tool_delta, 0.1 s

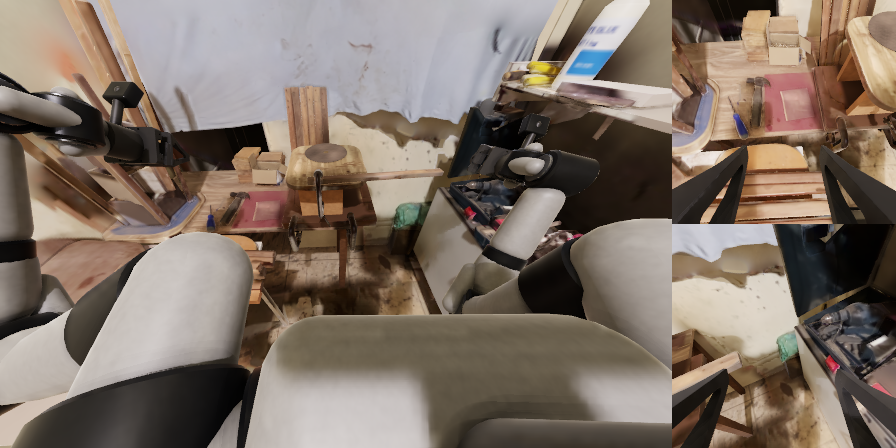R 432 254 496, 24 37 90, 94 16 -31, 89. L -384 197 422, 2 62 78, 100 1 -2, 60. Base. Camera 585, 0 71 71, 100 0 0

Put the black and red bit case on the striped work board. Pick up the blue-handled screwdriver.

R500500500500500500499 L500500500500500500501 B510500500
